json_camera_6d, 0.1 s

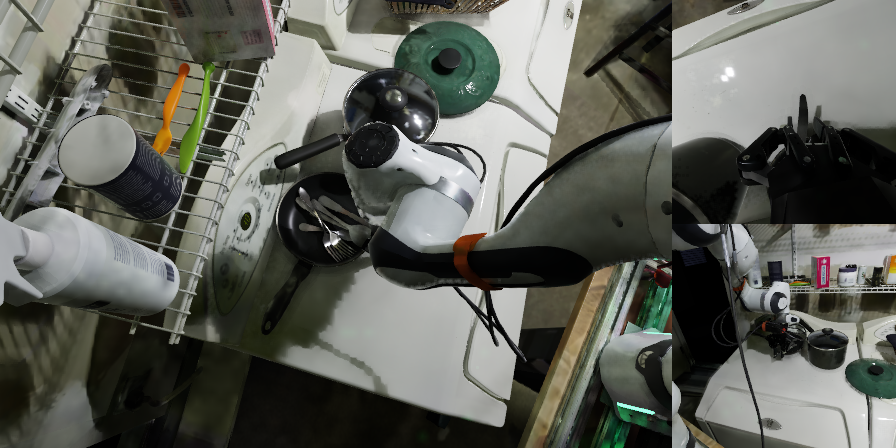R 108 27 815, 19 38 91, -55 80 -22, 38. Camera 843, 0 -27 -96
{"arm": {"position": [0.108, 0.027, 0.815], "rotation": [0.811, 0.460, -0.360, -0.554, 0.802, -0.223], "gripper": 0.038}}

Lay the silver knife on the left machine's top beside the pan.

{"arm": {"position": [0.109, 0.027, 0.815], "rotation": [0.811, 0.460, -0.360, -0.554, 0.802, -0.223], "gripper": 0.000}}
